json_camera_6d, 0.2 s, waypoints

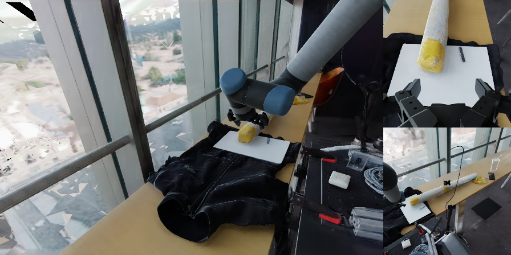R 236 -8 756, 42 44 79, 84 14 -52, 85. Camera 474, -8 -91 -41
{"arm": {"position": [0.236, -0.008, 0.756], "rotation": [0.339, -0.888, 0.309, 0.841, 0.138, -0.524], "gripper": 0.085}}

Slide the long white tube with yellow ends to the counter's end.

{"arm": {"position": [0.221, 0.002, 0.824], "rotation": [0.365, -0.891, 0.270, 0.818, 0.168, -0.550], "gripper": 0.085}}
